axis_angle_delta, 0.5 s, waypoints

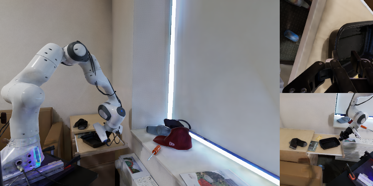R 465 -50 28, 15 64 -75, 17 73 66, 29. Camera -378 -812 530, 88 46 -13, 47 -88 3

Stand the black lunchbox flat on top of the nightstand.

position: 2.0 -1.7 -1.2; rotation: -0.77 0.64 0.02 0.2; gripper: 2.9
